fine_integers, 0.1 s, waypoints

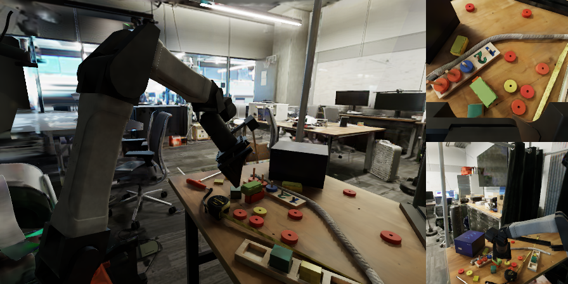R 416 53 80, 42 -43 -79, -71 -70 0, 53. Camera -2 -329 316, 64 74 -22, 76 -65 1
41551,5257,7967,25457,-10677,8601,5349

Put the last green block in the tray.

42825,7256,7758,25703,-10314,8883,5414
